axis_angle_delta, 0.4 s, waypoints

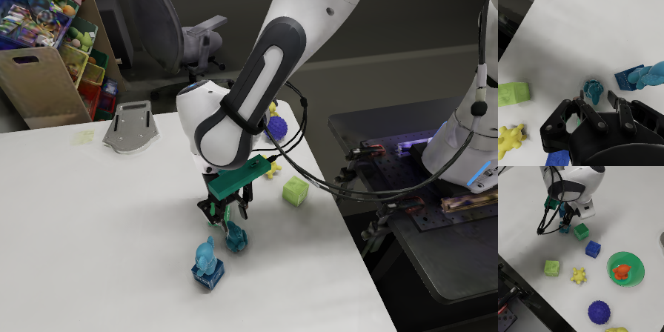R 563 0 82, -14 33 -93, 90 43 1, 57. Camera 611 400 726, -14 -66 -74, -98 21 0

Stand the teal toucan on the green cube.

position: -0.1 0.9 -3.4; rotation: -0.65 -0.76 -0.03 1.1; gripper: 5.7
